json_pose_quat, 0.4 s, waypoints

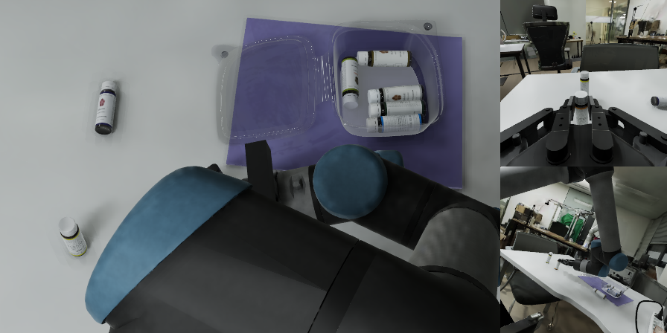R 571 79 73, -9 96 -26, 100 9 0, 20. Camera 150 -34 1007, 48 0 -88, 1 -100 0
{"arm": {"position": [0.571, 0.079, 0.073], "rotation": [0.450, -0.537, -0.584, -0.410], "gripper": 0.020}}

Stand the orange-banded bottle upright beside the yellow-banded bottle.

{"arm": {"rotation": [0.450, -0.537, -0.583, -0.411], "gripper": 0.043}}
